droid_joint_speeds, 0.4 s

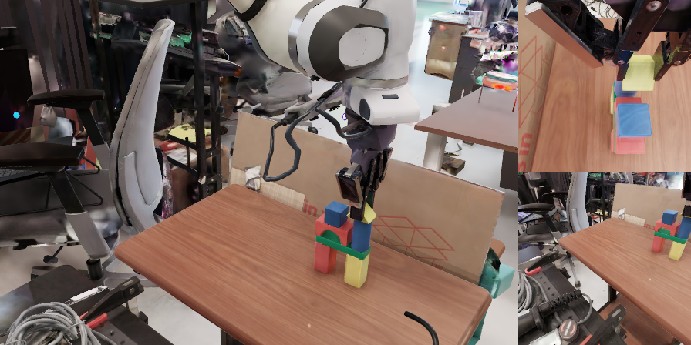R joints 16 31 -26 -106 16 134 67, 634 -86 152, -1 -1 -100, -99 -10 1, 29. Camera 52 -398 546, 66 60 -46, 67 -74 0

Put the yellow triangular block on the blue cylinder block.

[0.00, 0.00, 0.00, 0.01, 0.00, 0.00, 0.00, 1.00]
